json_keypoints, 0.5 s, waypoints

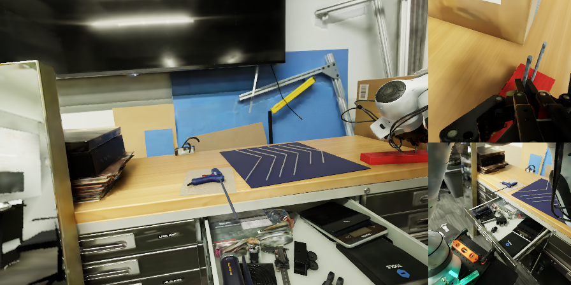R 530 -571 71, 18 -80 -57, -98 -21 0, 4. Camera 73 357 298, 92 -31 -23, -33 -94 -7
{"arm": {"points": [508.7, -474.8, 139.3, 541.4, -568.6, 70.9, 518.3, -573.7, 70.9]}}

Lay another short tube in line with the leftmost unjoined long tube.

{"arm": {"points": [504.1, -461.2, 193.2, 536.0, -553.9, 123.2, 516.0, -557.6, 122.0]}}
